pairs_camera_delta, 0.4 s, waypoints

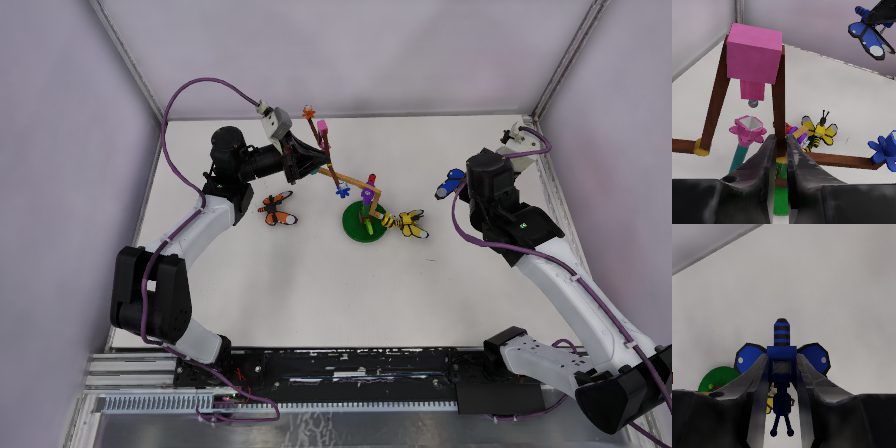R 279 -96 825, 24 -59 77, 90 43 4, 21. L -27 -142 852, 94 -33 14, 34 74 -57, 7. Camera 968, -3 -48 -88

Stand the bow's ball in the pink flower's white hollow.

R: position x=+0 y=+0 z=-1 rotation rx=-0.1 ry=+0.0 rz=-0.2 grip=-21 | L: position x=+4 y=+9 z=+15 rotation rx=-0.4 ry=-0.1 rz=+0.4 grip=-7
